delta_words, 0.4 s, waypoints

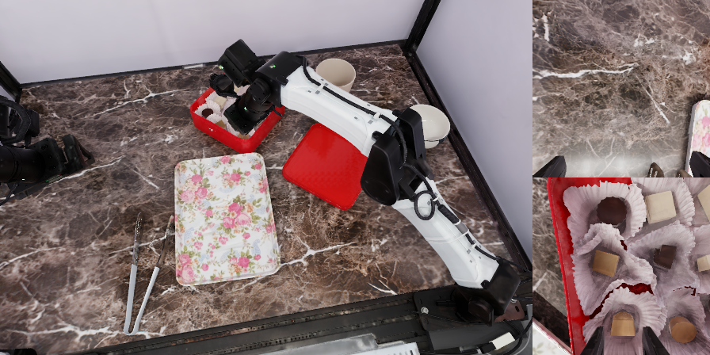R -62 650 508, -32 90 29, 67 0 74, 30. L -387 575 336, 13 88 46, 91 -29 30, 95. Camera 716, 0 88 48, 100 0 0

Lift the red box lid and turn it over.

R right 5 up 12 near 3 tipaway 0 close 1 L right 0
